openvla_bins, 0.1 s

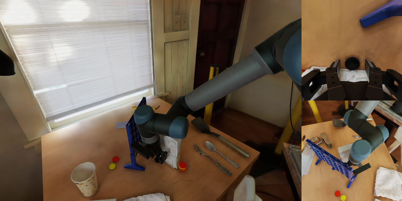R 29 274 703, 20 79 58, -75 -26 61, 48. Camera 591, -6 -89 -46

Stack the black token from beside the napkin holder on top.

128 129 128 128 129 128 21
